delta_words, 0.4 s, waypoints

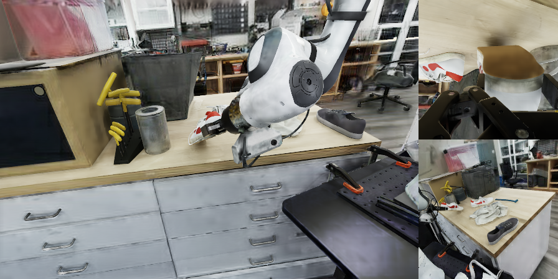R 0 267 569, -42 54 73, -87 0 -50, 66. Camera 384, -3 47 88, 100 7 0

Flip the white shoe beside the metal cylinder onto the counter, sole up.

R left 3 up 1 away 1 tipaway 1 ccw 1 tipright 1 close 40
